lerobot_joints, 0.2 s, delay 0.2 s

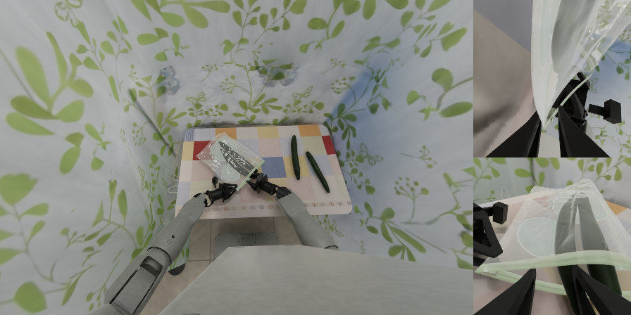R joints 5 -9 19 62 3 22 33, 462 -12 54, 56 78 -29, 81 -58 1, 44. L joints -2 23 -33 -61 95 41 27, 412 68 45, 39 -88 -27, 34 -13 93, 19. Torso joints -65. Base. Camera 161 58 961, 43 0 -90, -3 -100 -1
{"right_j1.pos": 4.9, "right_j2.pos": -9.0, "right_j3.pos": 19.4, "right_j4.pos": 62.5, "right_j5.pos": 3.5, "right_j6.pos": 21.5, "right_j7.pos": 33.0, "right_grip.pos": 49, "left_j1.pos": -1.5, "left_j2.pos": 23.5, "left_j3.pos": -33.5, "left_j4.pos": -61.1, "left_j5.pos": 95.1, "left_j6.pos": 41.1, "left_j7.pos": 27.1, "left_grip.pos": 21, "t1.pos": -65.0, "forward.pos": 0.0, "left.pos": 0.0, "turn_left.pos": 0.0}

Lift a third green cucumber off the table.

{"right_j1.pos": 12.5, "right_j2.pos": -12.8, "right_j3.pos": 14.6, "right_j4.pos": 74.6, "right_j5.pos": 1.0, "right_j6.pos": 13.8, "right_j7.pos": 30.7, "right_grip.pos": 49, "left_j1.pos": -1.6, "left_j2.pos": 23.3, "left_j3.pos": -33.2, "left_j4.pos": -61.3, "left_j5.pos": 95.2, "left_j6.pos": 40.6, "left_j7.pos": 26.5, "left_grip.pos": 0, "t1.pos": -65.0, "forward.pos": 0.0, "left.pos": 0.0, "turn_left.pos": 0.0}
